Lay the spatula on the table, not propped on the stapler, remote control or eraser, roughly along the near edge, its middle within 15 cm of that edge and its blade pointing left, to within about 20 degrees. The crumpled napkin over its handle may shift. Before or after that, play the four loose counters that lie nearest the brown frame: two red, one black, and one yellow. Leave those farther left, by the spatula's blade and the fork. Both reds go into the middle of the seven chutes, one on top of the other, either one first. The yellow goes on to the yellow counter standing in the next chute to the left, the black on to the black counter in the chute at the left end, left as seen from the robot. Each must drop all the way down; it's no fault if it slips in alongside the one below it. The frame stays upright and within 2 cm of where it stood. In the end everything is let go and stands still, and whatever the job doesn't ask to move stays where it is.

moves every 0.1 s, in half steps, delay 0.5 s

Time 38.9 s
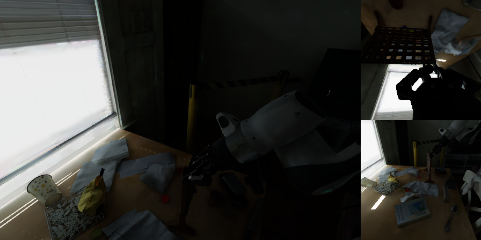C532 R507602339438577517472499404031e637494310

R503500501
hold
hold
R503502501
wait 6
R504502499
R504502499
R504502499
R502502499
hold
hold
hold
hold
R500500500501500502520
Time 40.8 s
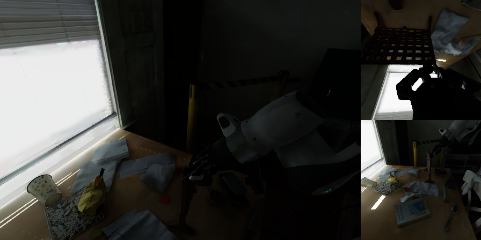C532 R507602339438577517472499404031e637494310

R500500500501502502520
R500498500500502500520
R498494501498504501512
R496480501
R496468501497506499500
R486452507496512489500
R479446512494518479500
R458446524488528466500
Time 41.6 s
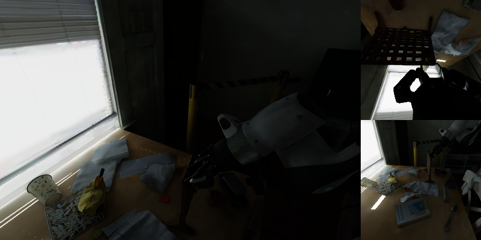C532 R508603339438577517473500404049e637494310

R437450538481538458500
R424480549468546454500
R411514549459550451500
R410562545453550453500
R411598543449550455500
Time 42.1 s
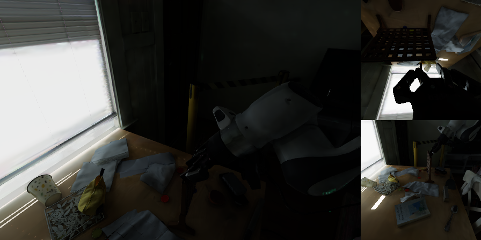C532 R504597341445581520464498407050e636495310

R424626536448550457500
R434638530447548460500
R447644519448546463500
R457642511449546465500
R465638504450546467500
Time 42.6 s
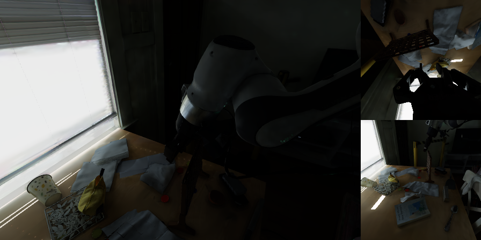C532 R496594350473595517439496421050e627499319

R470634500452546466500
R471630498452546466500
R473628497450546469500
R475616496452544473500
R478606497455540476500
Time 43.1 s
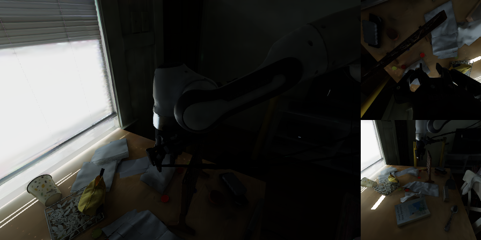C532 R489621360498599490415493448050e603522339

R485588493460532483500
R490574489466526489500
R493554481475516494500
R496538476482508496500
R496514472486504497500
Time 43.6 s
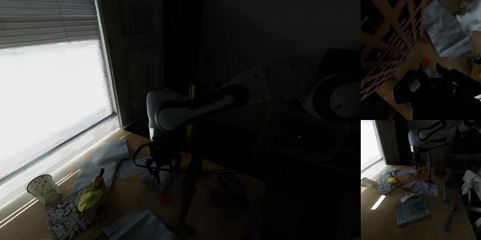C532 R489644364508592463403499476050e592546349

R495500468489500498500
R497492467490498497500
R497490467490498497500
R498492467490498497500
R498494465490498497500
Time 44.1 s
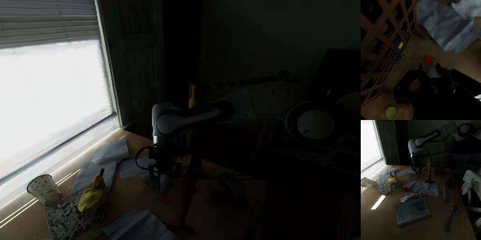C532 R488657367505587451401499488050e589562353

R498496471493498498500
R498500482
R499500492
hold
hold
